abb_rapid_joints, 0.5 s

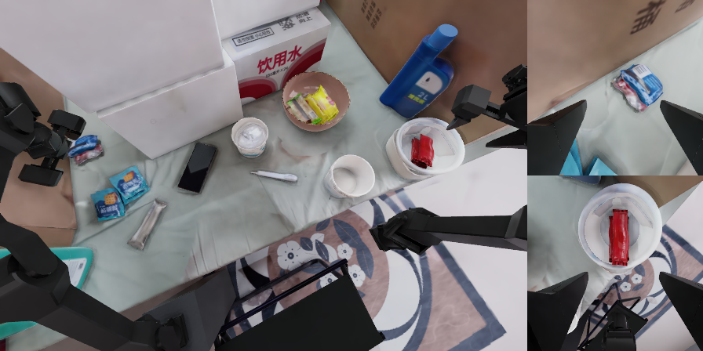R joints -53 83 83 -86 0 0, 154 -506 205, 5 -6 -100, -79 -62 -1, 85. L joints 8 132 116 -47 -21 -45, 540 444 102, 37 41 -83, 82 -56 9, 86. Camera 117 20 594, 30 -12 -95, -37 -93 0
T_ROB_R: MoveAbsJ [-52.5,83.0,83.3,-85.9,-0.5,-0.4], vmax, fine, tool0;
T_ROB_R: g_MoveTo 85.3;
T_ROB_L: MoveAbsJ [7.6,132.3,116.4,-47.3,-21.1,-44.9], vmax, fine, tool0;
T_ROB_L: g_MoveTo 86.0;

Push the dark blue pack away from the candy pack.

T_ROB_R: g_MoveTo 86.0;
T_ROB_L: MoveAbsJ [7.8,135.3,118.0,-45.6,-21.0,-44.5], vmax, fine, tool0;
T_ROB_L: g_MoveTo 34.2;
